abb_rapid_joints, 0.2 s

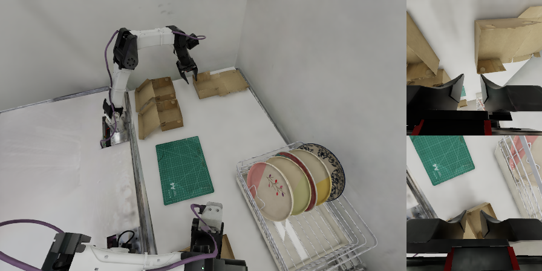R joints -22 86 68 -68 -43 -84, 283 -322 158, 30 61 -74, 90 -44 1, 35. L joints 22 125 111 -65 6 -69, 440 430 111, 19 -3 -98, 98 0 19, 44. Camera 253 -375 825, 16 51 -84, 95 -30 0
T_ROB_R: MoveAbsJ [-21.6,86.0,68.2,-68.2,-42.6,-84.3], vmax, fine, tool0;
T_ROB_R: g_MoveTo 35.4;
T_ROB_L: MoveAbsJ [22.0,124.8,111.2,-65.5,5.7,-68.8], vmax, fine, tool0;
T_ROB_L: g_MoveTo 44.0;

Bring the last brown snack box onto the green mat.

T_ROB_R: g_MoveTo 36.3;
T_ROB_L: MoveAbsJ [22.5,126.4,112.6,-63.9,4.9,-69.0], vmax, fine, tool0;
T_ROB_L: g_MoveTo 44.4;
